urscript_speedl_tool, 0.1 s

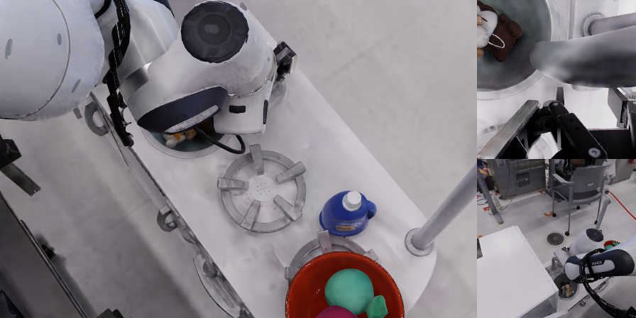R 40 930 460, 19 95 26, 72 -31 61, 51. Camera 983, 0 94 35, 100 0 0

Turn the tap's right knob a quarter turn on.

speedl(in_tool([0.015, 0.014, -0.061, 0.03, 0.42, 0.25]), a=5)
rq_move(104)
